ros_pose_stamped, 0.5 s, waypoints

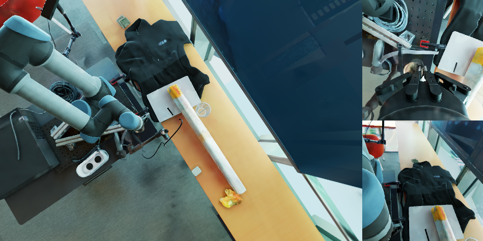R 213 -203 161, -1 1 -100, 98 21 0, 8. Camera 367 -390 1302, 5 8 -100, 85 -53 0
pose: {position: {x: 0.2129, y: -0.2029, z: 0.1613}, orientation: {x: -0.629, y: -0.777, z: -0.002, w: 0.006}}
gripper: {position: 0.0077}

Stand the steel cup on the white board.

pose: {position: {x: 0.2921, y: -0.1726, z: 0.1540}, orientation: {x: -0.374, y: -0.927, z: -0.003, w: 0.002}}
gripper: {position: 0.0005}
